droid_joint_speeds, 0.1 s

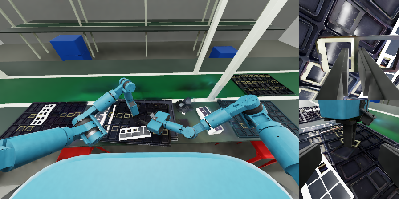R joints 165 -75 -42 104 -36 -46 -58, 441 24 156, 53 76 -38, 82 -58 0, 72. L joints -129 -103 136 -68 -32 104 10, 500 110 93, -15 -14 -98, -87 -45 20, 11. Torso joints 416. Base. Head 0 48. Camera 63 2 770, 66 -1 -75, -1 -100 0

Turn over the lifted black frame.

[0.00, 0.00, 0.00, 0.00, 0.00, 0.00, 0.00, 0.00, -0.07, 0.10, 0.03, -0.05, -0.27, -0.04, -0.67, 0.92, 0.000, 0.000, 0.000, 0.00, 0.00, 0.00]
